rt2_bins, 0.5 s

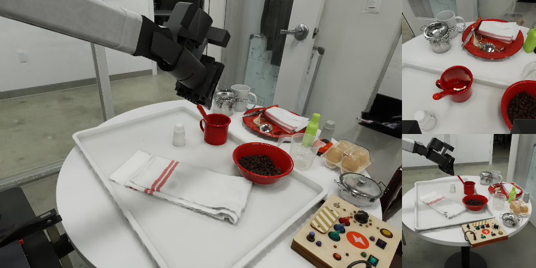R 497 22 205, 81 21 -55, 20 -98 -9, 31. Camera 83 -366 449, 63 59 -50, 70 -71 4

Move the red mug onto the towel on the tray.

0 172 134 107 134 121 145 147
